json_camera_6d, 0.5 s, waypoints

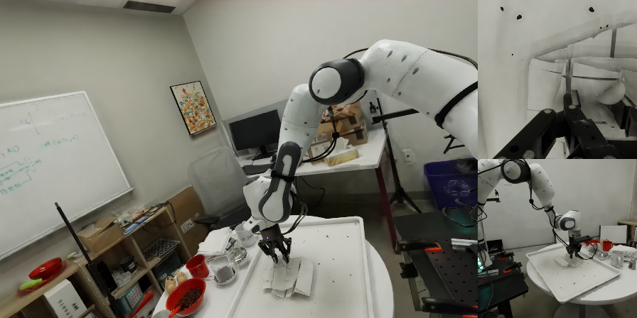R 163 390 888, 35 92 18, 85 -23 -47, 37. Camera 653, -34 -92 -21
{"arm": {"position": [0.163, 0.390, 0.888], "rotation": [0.388, -0.314, 0.866, 0.854, -0.231, -0.466], "gripper": 0.037}}

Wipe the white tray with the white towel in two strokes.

{"arm": {"position": [0.146, 0.422, 0.758], "rotation": [0.403, -0.344, 0.849, 0.847, -0.211, -0.487], "gripper": 0.000}}
